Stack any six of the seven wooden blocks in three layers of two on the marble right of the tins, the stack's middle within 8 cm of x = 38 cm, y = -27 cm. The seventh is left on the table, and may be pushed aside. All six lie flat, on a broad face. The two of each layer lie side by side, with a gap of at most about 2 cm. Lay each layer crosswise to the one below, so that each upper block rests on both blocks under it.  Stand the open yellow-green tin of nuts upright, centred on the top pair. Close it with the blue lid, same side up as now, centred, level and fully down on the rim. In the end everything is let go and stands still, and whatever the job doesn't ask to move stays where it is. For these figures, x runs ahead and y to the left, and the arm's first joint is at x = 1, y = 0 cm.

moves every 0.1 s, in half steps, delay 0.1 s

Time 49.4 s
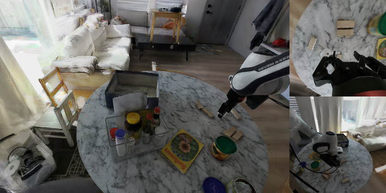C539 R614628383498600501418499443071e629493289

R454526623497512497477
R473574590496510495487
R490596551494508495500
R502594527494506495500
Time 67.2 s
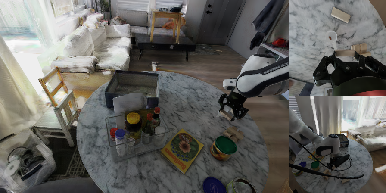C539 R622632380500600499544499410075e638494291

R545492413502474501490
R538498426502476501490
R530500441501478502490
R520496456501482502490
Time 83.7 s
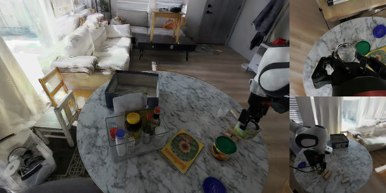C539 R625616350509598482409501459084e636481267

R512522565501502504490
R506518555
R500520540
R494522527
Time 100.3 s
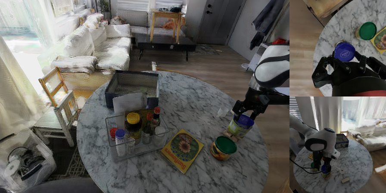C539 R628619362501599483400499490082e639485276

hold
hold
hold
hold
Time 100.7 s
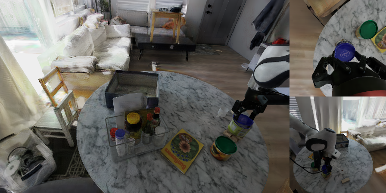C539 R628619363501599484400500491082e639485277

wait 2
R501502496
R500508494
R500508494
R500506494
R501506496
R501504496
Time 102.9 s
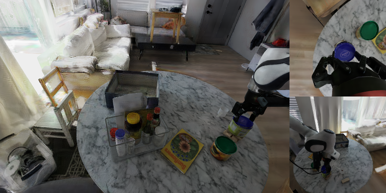C539 R628621361501599484400500491082e639485277

R500496494
hold
R499496504
R498496507
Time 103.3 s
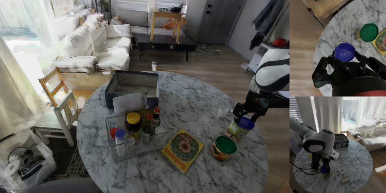C539 R628620360502599483400500491082e639484275

R498498507
R497498505
R499500504
R499500504
R499500504
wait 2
R499504496502500501490
R501508489504500501490
R501510483509500501490
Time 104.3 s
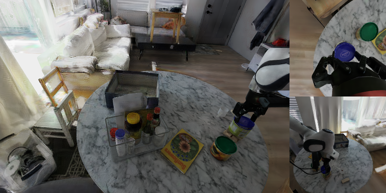C539 R628620360502599485400500491082e639484275

R502512479511500501490
R502510479511500501490
R503510476511500501490
R504510478511500503490
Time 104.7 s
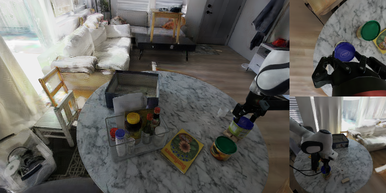C539 R628621361501599490400500490082e639483274

R502512479513500502490
R502514480513500502490
R503516482513500502490
R502520485509500501490
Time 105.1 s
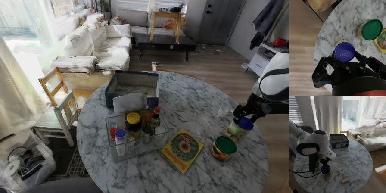C539 R628621360501600497400500491082e638482271

R501522489
R501524491
R501526496
R501526496
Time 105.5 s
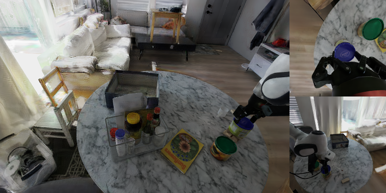C539 R628621361500600501400500491082e638482270

R501526496
R500526494
R500526494
R500526494
R500526494
R500526494
R500526494
R501510496
R501494496
R501486496492500500490
R500482494487500500490
R500480500481498500490
R499482504479498498490
R498488507481498500490
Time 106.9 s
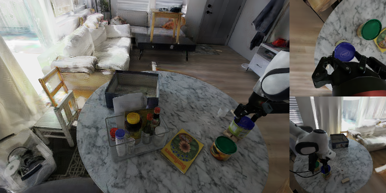C539 R628619361501600497400500491082e638482270

R496498507481500500490
R495506504479500498490
R496512501481500500490
R494514502485498500490
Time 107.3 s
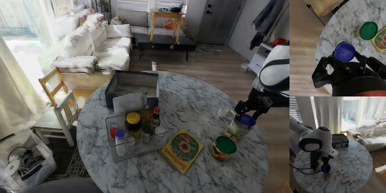C539 R628617361501599489400500491082e638482271

R494514502491498499490
R496512499494498500490
R498510499494498500490
R498508499494498500490
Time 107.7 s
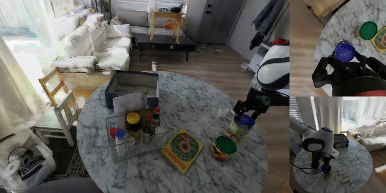C539 R628618362501599487400500491082e639483274

R498506499
R498506499
R498504501
hold
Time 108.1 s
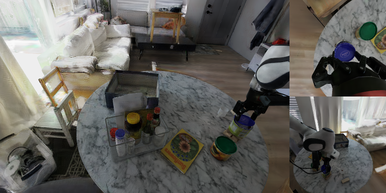C539 R628618361501599485400500490082e639484275

hold
hold
hold
hold
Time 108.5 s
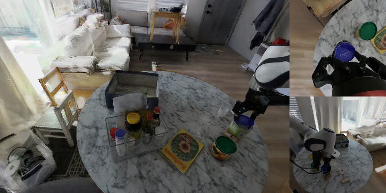C539 R628619361501599484400499490082e639484276

R501504498
R501506496
R501506496
R501506498
R501506498
R501504498
R501504498
hold
R502502493
R501502489
R503500489
R503498489
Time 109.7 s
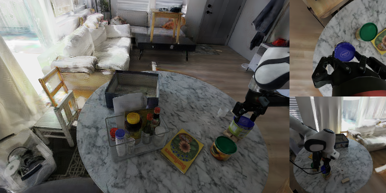C539 R628620360501599483401499490082e639484276

R502496493
R503496495
R501494496
R501494496
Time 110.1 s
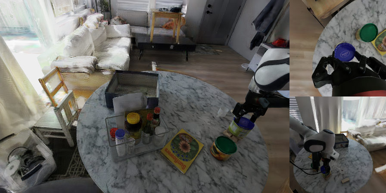C539 R628621360501598483401499490082e639484276

R501494496
R501492496
R501492496
R501492498
R501494498
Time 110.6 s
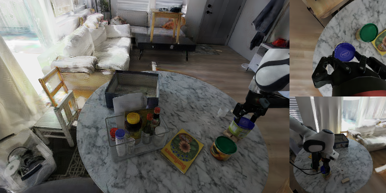C539 R628620359501599484401500490082e639484275

hold
hold
hold
hold
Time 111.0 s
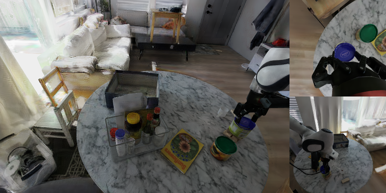C539 R628619359502599484401500490082e639483274

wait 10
R500506494502502499490
R500510487504502501490
R501512483508500500490
R502512480511500501490
R503506482513500500490
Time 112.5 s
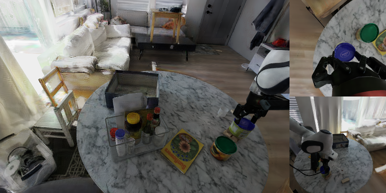C539 R628621359501599487400500490082e639483274

R502506480513500500490
R502506480513500500490
R503508482513500500490
R503510482513500500490
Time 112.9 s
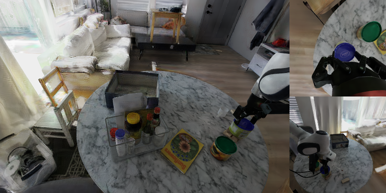C539 R628622359501600494400500490082e638482272

R504510484513500502490
R503512489509500501490
R502512493
R501512496
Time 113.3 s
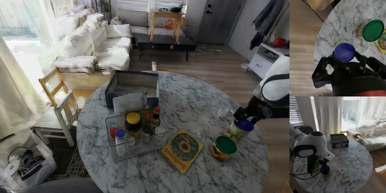C539 R628623359500600500400500491082e638482270

R502514499
R502514499
R502514499
R502514499
R502514499
R501514498
R501514498
R501514498
R501514498
R501504502
R501494504
R500494506
R500494508
R500498506
R501502504
R501504502
R500506500
R500504500498498501514
R500502500498498501507
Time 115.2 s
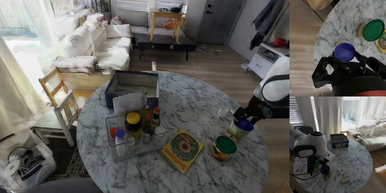C539 R628623359500600501400500491082e638482270

R500496508498498501507
R499492517
R499480523
R498470528
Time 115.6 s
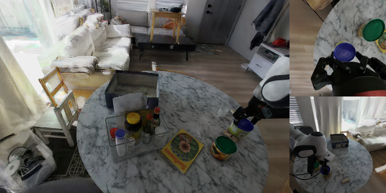C539 R628623360500600501400500491089e638482270

R499444523
R499418517
R499402509
R500390500
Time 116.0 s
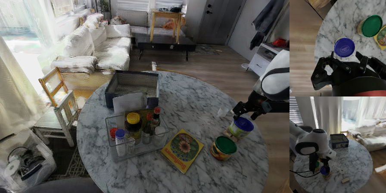C539 R628618364500600501400500492089e638481269

R498414492
R498442488
R496468489498494499500
R496482489496494499500
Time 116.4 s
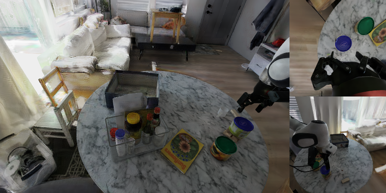C539 R628607365500600502400500493089e637479263

R495488489496494499500
R496488489496494499500
R496486493
R499486496
